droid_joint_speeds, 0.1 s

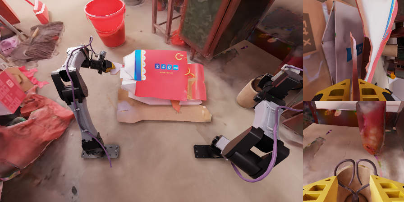R joints -41 63 48 -1 0 0, 287 -563 277, 72 -63 -28, -66 -75 0, 32. L joints 13 130 117 -71 62 5, 477 271 169, 24 -85 -47, -5 -49 87, 2. Camera -125 19 770, 51 1 -86, 1 -100 -1

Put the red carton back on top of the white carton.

[0.00, 0.00, 0.00, 0.00, 0.00, 0.00, 0.66, 0.00, -0.03, -0.33, 0.39, -0.11, -0.01, 1.00]
